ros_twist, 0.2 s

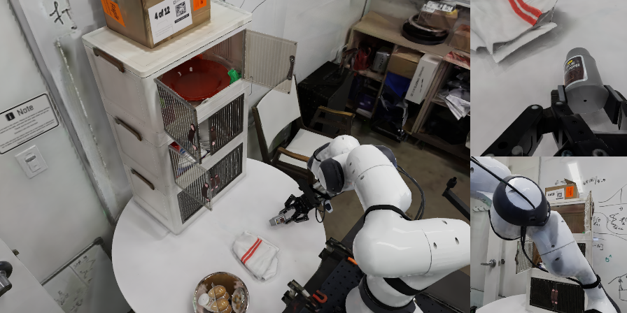R 467 -250 48, 34 76 -55, 92 -39 3, 41. Camera 5 539 1357, 48 -50 -72, -72 -69 0

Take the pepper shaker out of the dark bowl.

twist: {linear: {x: -0.002, y: 0.000, z: -0.020}, angular: {x: 0.00, y: -0.01, z: 0.02}}
gripper: {position: 0.001}
